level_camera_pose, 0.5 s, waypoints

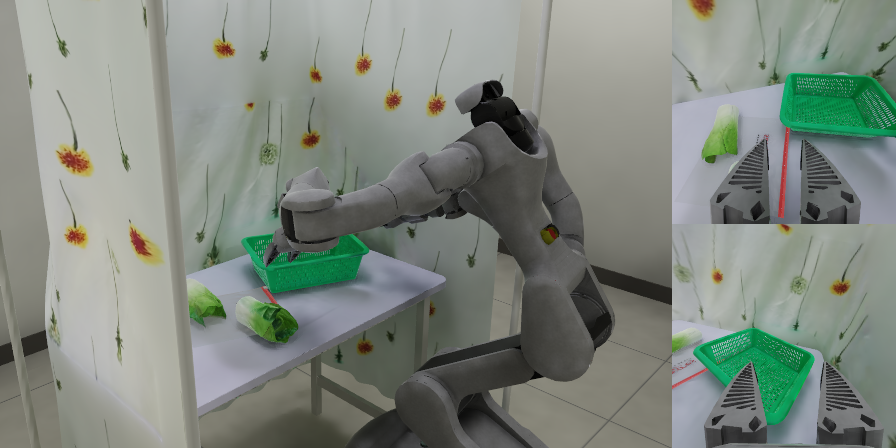R 69 666 1872, -71 37 60, 58 -17 80, 119. L -155 703 1646, -34 73 59, 88 2 48, 59. Camera 857, 0 34 94, 100 0 0
R517666718429537560558483580119 L461676661466573559588502548059

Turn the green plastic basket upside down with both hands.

R517667718429537560558483580119 L476678674469552580581470551054
